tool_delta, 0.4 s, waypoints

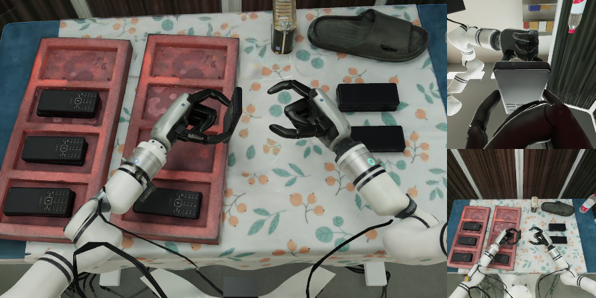R 59 711 413, -86 -51 1, 1 0 100, 65, tips -37 85 125, -51 139 138, -41 82 79, -53 83 61, -69 81 50. L -25 738 414, 95 -31 -2, 1 -2 100, 53, tips 35 86 122, 58 130 138, 53 77 89, 60 78 64, 75 77 52. Camera 890, -4 90 43, 100 4 0

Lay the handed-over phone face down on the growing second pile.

R481499544500502500510t500500500i500500500 L501500524498475497487
